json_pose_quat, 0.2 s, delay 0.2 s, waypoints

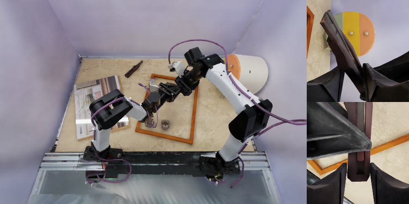R 327 -106 198, 19 29 -94, 84 -55 0, 35. L 355 -72 174, 83 -56 -2, 0 -3 100, 28. Camera -118 30 856, 48 4 -88, 9 -100 0
{"right": {"position": [0.327, -0.106, 0.198], "rotation": [0.083, -0.865, -0.469, -0.157], "gripper": 0.035}, "left": {"position": [0.355, -0.072, 0.174], "rotation": [0.614, 0.635, 0.326, 0.338], "gripper": 0.028}}

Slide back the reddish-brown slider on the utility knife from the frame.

{"right": {"position": [0.331, -0.097, 0.200], "rotation": [0.101, -0.857, -0.475, -0.174], "gripper": 0.000}, "left": {"position": [0.353, -0.047, 0.169], "rotation": [0.622, 0.657, 0.296, 0.307], "gripper": 0.072}}
